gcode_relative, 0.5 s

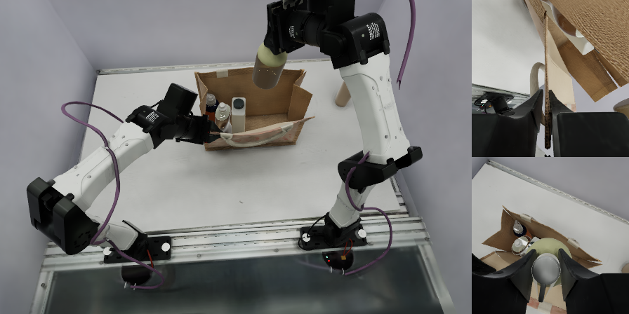R 397 -115 438, 80 42 -43, 47 -88 -1, 33. L 281 39 210, 40 -42 -82, 82 -23 52, 6. Camera -142 7 866, 46 -3 -89, -7 -100 -1

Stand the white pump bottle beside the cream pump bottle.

T1 G91 G1 X11.6 Y-66.4 Z-0.9 A0.1 B-0.3 C-9.2 S0.0
T2 G91 G1 X0.0 Y0.0 Z0.0 A0.0 B0.0 C0.0 S0.0
